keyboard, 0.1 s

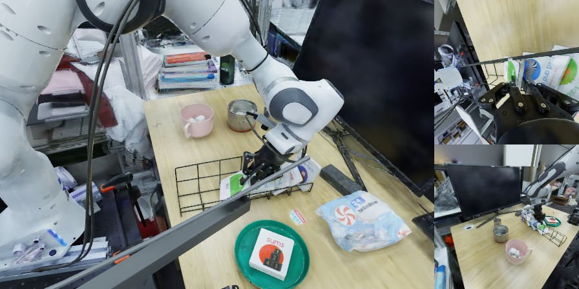R 87 601 518, -53 84 -8, 85 53 -3, 22. Camera 667, 0 66 75, 100 0 0

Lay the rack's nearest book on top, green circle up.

> a3 r6 s1 x22
